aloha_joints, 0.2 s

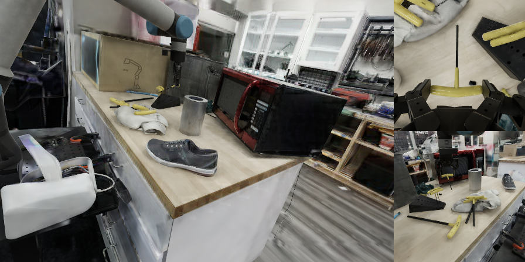R joints -176 -63 77 -109 -90 -150, 684 183 169, 10 0 -99, 44 90 5, 76. Camera 136 -660 325, 62 69 -37, 78 -60 19
[-3.069, -1.105, 1.345, -1.909, -1.575, -2.613, 0.89]

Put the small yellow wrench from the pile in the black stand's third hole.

[-2.976, -1.049, 1.424, -2.287, -1.683, -2.702, 0.41]
